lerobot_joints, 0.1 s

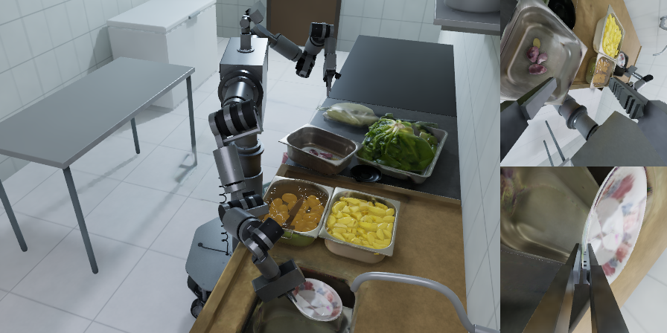R joints 114 -55 137 68 30 -100 23, 253 -793 71, 43 14 -89, 84 29 45, 3. L joints -143 -75 134 -117 -73 91 -82, 385 161 368, 1 -67 -74, 2 -74 67, 60. Torso joints 98. Base. Camera 205 -1727 1222, -8 82 -56, 100 10 0
{"right_j1.pos": 113.6, "right_j2.pos": -54.7, "right_j3.pos": 136.8, "right_j4.pos": 68.0, "right_j5.pos": 30.4, "right_j6.pos": -99.9, "right_j7.pos": 23.1, "right_grip.pos": 4, "left_j1.pos": -142.6, "left_j2.pos": -74.7, "left_j3.pos": 134.4, "left_j4.pos": -117.5, "left_j5.pos": -72.9, "left_j6.pos": 90.7, "left_j7.pos": -81.8, "left_grip.pos": 77, "t1.pos": 98.0, "forward.pos": 0.0, "left.pos": 0.0, "turn_left.pos": 0.0}

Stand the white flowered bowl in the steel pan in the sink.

{"right_j1.pos": 113.6, "right_j2.pos": -53.7, "right_j3.pos": 135.4, "right_j4.pos": 64.3, "right_j5.pos": 30.3, "right_j6.pos": -98.8, "right_j7.pos": 20.3, "right_grip.pos": 0, "left_j1.pos": -142.6, "left_j2.pos": -74.7, "left_j3.pos": 134.4, "left_j4.pos": -117.5, "left_j5.pos": -72.9, "left_j6.pos": 90.7, "left_j7.pos": -81.8, "left_grip.pos": 77, "t1.pos": 98.0, "forward.pos": 0.0, "left.pos": 0.0, "turn_left.pos": 0.0}
